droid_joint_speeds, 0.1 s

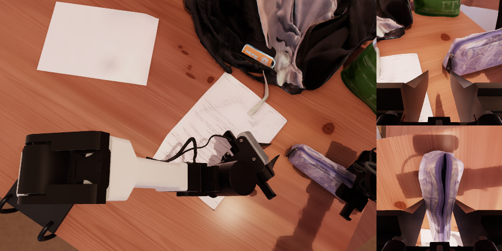R joints 3 107 79 -57 -5 98, 359 -266 77, 6 10 -99, -99 12 -4, 40. L joints -58 119 61 28 -24 -25, 329 -101 66, 75 -47 -47, -46 -88 14, 29. Camera 147 11 753, 20 12 -97, 52 -86 0

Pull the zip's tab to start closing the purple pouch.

[0.00, 0.01, -0.03, 0.04, 0.00, 0.03, 1.00, -0.02, 0.12, 0.10, 0.01, -0.01, -0.01, 0.68]
